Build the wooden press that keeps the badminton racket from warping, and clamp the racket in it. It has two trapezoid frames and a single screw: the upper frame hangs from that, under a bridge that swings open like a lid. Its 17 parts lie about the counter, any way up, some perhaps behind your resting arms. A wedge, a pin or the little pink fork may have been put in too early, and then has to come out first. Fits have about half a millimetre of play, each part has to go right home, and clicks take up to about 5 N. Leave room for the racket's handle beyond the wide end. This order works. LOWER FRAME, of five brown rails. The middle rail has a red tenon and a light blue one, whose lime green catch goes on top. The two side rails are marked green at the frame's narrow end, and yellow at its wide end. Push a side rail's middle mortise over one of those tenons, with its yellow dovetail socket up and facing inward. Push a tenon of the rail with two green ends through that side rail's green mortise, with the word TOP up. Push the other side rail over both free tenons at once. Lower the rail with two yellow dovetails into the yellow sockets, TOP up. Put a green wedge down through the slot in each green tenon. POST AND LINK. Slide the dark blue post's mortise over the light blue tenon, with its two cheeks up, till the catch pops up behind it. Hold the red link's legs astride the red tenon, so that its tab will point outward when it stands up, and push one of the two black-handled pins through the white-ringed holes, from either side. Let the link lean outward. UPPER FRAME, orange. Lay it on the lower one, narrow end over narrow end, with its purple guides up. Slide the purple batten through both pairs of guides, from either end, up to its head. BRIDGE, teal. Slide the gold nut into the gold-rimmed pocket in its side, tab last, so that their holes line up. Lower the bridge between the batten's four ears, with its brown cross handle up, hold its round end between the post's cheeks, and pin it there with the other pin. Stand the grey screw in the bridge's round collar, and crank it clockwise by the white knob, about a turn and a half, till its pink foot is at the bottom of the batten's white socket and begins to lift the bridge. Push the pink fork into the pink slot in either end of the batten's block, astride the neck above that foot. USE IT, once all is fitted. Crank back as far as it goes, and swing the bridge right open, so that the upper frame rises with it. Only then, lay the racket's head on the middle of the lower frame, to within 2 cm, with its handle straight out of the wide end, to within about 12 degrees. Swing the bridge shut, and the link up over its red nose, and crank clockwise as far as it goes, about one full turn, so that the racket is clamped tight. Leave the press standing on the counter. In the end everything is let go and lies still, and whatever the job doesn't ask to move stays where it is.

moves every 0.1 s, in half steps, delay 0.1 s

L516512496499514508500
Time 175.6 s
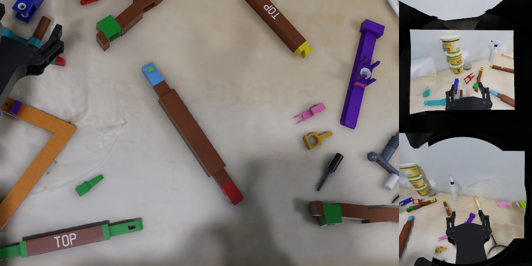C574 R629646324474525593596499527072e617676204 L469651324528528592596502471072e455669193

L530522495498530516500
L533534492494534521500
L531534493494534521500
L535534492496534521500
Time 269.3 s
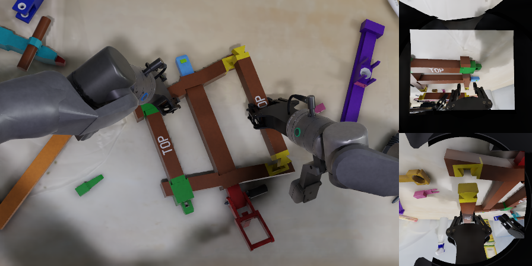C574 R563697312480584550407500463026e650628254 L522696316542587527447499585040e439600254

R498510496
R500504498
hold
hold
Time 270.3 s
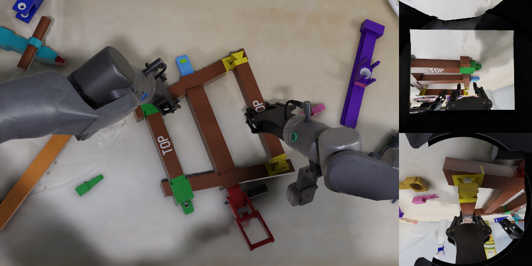C574 R563701311480584550407500463026e650629254 L522696316542587527447499585040e439600254

R498510498
R498518498
R498522500
R500516500
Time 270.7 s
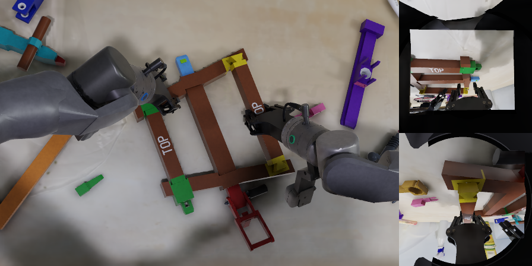C574 R563704311480584551407500463026e650630254 L522696316542587527447499585040e439600254

R498506502
R496502502
R498508502494500499490
R500514500489500495490
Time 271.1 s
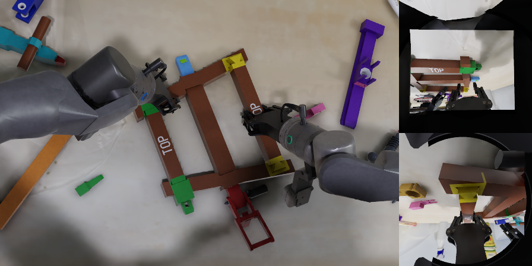C574 R563706311480585550407500463026e649631254 L522696316542587527447499585040e439600254

R498508502492500497490
R498506502
R498508502
R500510502
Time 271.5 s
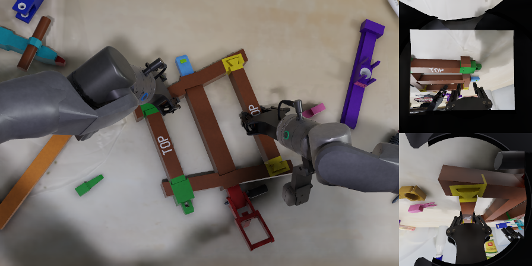C574 R563708311481587546407500463026e648631255 L522696316542587527447499585040e439600254

R500512500
R500508500
R500506498
R502506496
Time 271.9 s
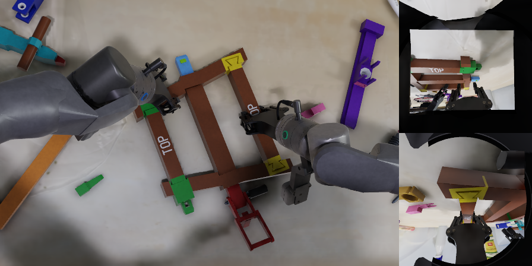C574 R562709312481587546407500463026e647631255 L522696316542587527447499585040e439600254

R502506496
R502506496
R502506496
R502506496
R502506496
R502506496
R502506496
R502506496
R502506496
R502506496
R500504498500500500515 L475500489496484502500
R500500500500500500515 L450500479492468503500
R500500500500500500512 L440500470492464501500
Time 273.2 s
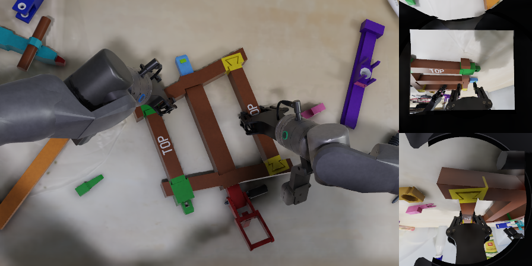C574 R562709312481587546407500463033e647631255 L518697315538588529440500580040e437600251

L441498472492464501500
R503472494 L440500470492464501500
R505444487 L441498472492464501500
R505434489 L440500470492464501500
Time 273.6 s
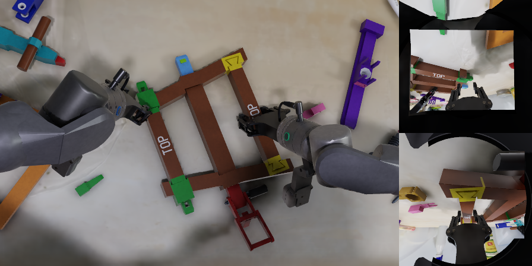C574 R563706310481587546407499463039e648631255 L505697310529590533421504561040e430602242

R505440491 L439498472492464501500
R504464496 L439500472492464501500
R502484502 L439500472492464501500
L441500472492464501500e481518450
